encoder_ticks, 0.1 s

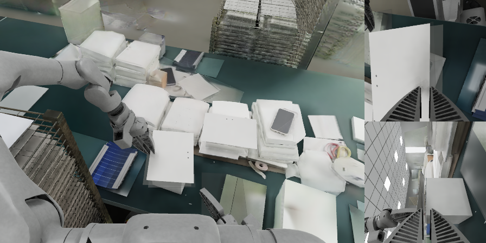R joints -142 -12 7 -117 87 -27 34, 319 -109 128, 86 52 -1, 0 -1 -100, 13. L joints -40 35 150 -93 12 -45 -12, 473 93 175, -1 -40 -91, 3 91 -40, 15. Camera -109 -4 982, 67 -3 -74, -1 -100 3
432,1907,2126,714,3041,1740,2431,13,1590,2447,3756,992,2187,1540,1913,15

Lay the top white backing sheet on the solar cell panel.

432,1907,2126,714,3041,1740,2431,12,1595,2443,3754,1003,2185,1531,1915,22
